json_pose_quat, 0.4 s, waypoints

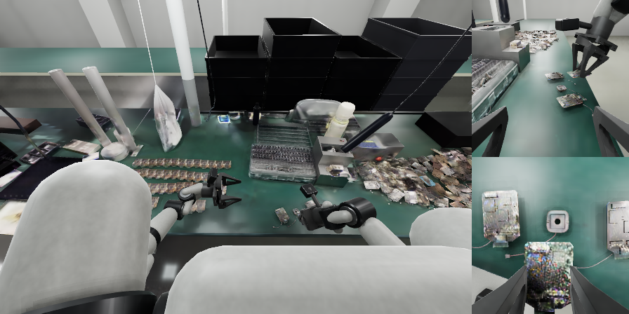R 364 -194 58, 37 18 -91, 33 -94 -5, 35. L 441 54 124, 0 -100 0, -100 0 0, 75. Base. Camera 66 61 694, 69 0 -72, 0 -100 0
{"right": {"position": [0.364, -0.194, 0.058], "rotation": [0.062, -0.965, -0.159, -0.201], "gripper": 0.035}, "left": {"position": [0.441, 0.054, 0.124], "rotation": [0.499, 0.502, -0.500, 0.499], "gripper": 0.075}, "base": [0.000, 0.000, 0.000]}

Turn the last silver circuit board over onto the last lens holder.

{"right": {"position": [0.368, -0.197, 0.046], "rotation": [0.037, -0.964, -0.171, -0.202], "gripper": 0.025}, "left": {"position": [0.442, 0.056, 0.123], "rotation": [0.498, 0.503, -0.499, 0.499], "gripper": 0.076}}
